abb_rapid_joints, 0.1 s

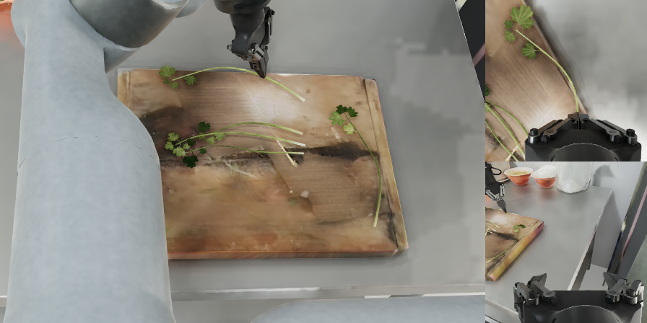R joints 83 -73 -85 116 4 -30 -79, 297 -455 178, 74 30 -60, 38 -92 1, 89. L joints 159 88 -77 -33 130 13 -59, 605 -16 35, -8 -33 -94, 90 -43 7, 3. Camera 0 198 874, 46 -18 -87, -8 -98 16
T_ROB_R: MoveAbsJ [82.8,-72.6,-85.3,116.4,3.6,-29.9,-78.8], vmax, fine, tool0;
T_ROB_R: g_MoveTo 89.4;
T_ROB_L: MoveAbsJ [158.6,87.5,-76.8,-33.0,130.4,12.7,-58.9], vmax, fine, tool0;
T_ROB_L: g_MoveTo 2.5;

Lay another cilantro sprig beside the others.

T_ROB_L: MoveAbsJ [157.9,86.6,-78.5,-34.7,131.4,11.5,-59.1], vmax, fine, tool0;
T_ROB_L: g_MoveTo 0.7;
